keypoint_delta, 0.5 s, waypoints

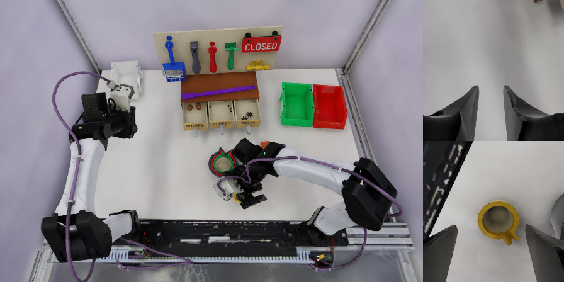R 80 890 289, -42 87 -27, -50 2 87, 83. L -291 756 479, 19 71 68, 97 0 -26, 28. Camera 957, -2 87 49, 100 3 0

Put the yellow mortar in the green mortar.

R497521502494502510500496503 L500500500504499499495499502
